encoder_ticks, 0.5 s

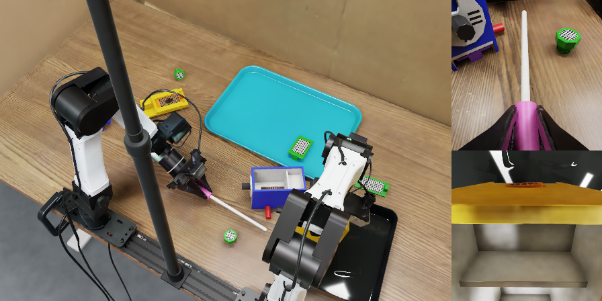R joints 2 88 64 -74 -6 71, 231 -228 126, -11 10 -99, -93 -36 7, 70. L joints -12 100 28 -4 59 72, 200 56 36, -7 -87 -49, -100 7 2, 18. Camera -259 -285 1067, 48 29 -83, 51 -86 -1
2066,3047,2773,1210,1975,2851,70,1907,3191,2363,2001,2716,2873,18

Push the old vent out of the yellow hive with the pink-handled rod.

2102,3045,2836,1158,1944,2942,29,1907,3238,2353,2063,2720,2873,0
